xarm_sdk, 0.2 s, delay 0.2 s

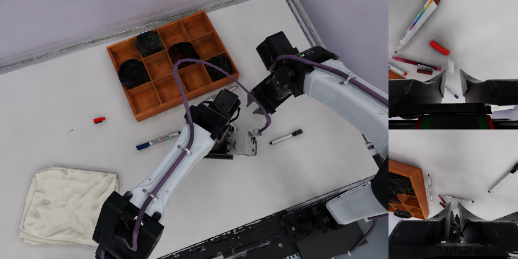R 341 -243 85, 16 -2 -99, -93 -34 -14, 21. L 287 -76 29, -10 -17 -98, -90 43 1, 36. Camera 152 4 755, 26 -9 -96, -34 -94 0
right.set_servo_cartesian([340.7, -243.1, 84.7, -171.8, -4.4, -70.2])
right.set_gripper_position(215)
left.set_servo_cartesian([287.4, -76.1, 28.7, 179.3, -11.5, -115.3])
left.set_gripper_position(370)

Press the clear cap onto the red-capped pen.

right.set_servo_cartesian([374.6, -223.1, 83.7, -170.0, -9.2, -61.5])
right.set_gripper_position(216)
left.set_servo_cartesian([290.2, -74.2, 15.5, 179.0, -11.3, -115.3])
left.set_gripper_position(366)
